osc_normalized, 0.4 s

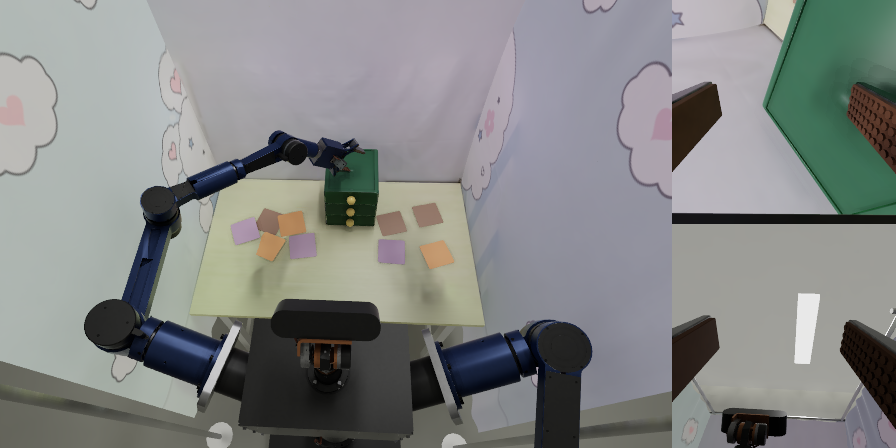R -341 -75 650, 29 5 95, 3 -100 5, 75. L 682 -48 282, 37 -67 -65, -32 56 -76, 75. Camera -187 -29 1282, 52 3 -85, 4 -100 -1

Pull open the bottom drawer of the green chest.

[-0.047, -0.191, -0.362, 0.076, -0.009, 0.261, -0.98, 0.000, 0.000, 0.000, 0.000, 0.000, 0.000, -1.00]
